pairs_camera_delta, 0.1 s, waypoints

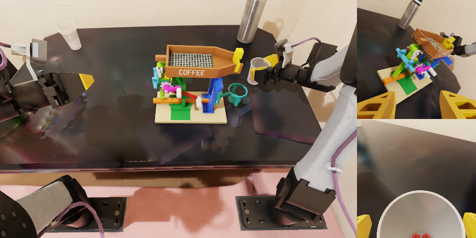R 300 -197 704, -69 -41 60, 71 -56 43, 86. L -214 -91 441, 76 -42 50, 60 16 -78, 37. Camera 547, 0 -57 -82

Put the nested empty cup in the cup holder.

R: position x=+1 y=-4 z=+0 rotation rx=+0.2 ry=+1.0 rz=-0.1 grip=+1 | L: position x=+1 y=+0 z=+0 rotation rx=-0.3 ry=+0.1 rz=+0.2 grip=-1
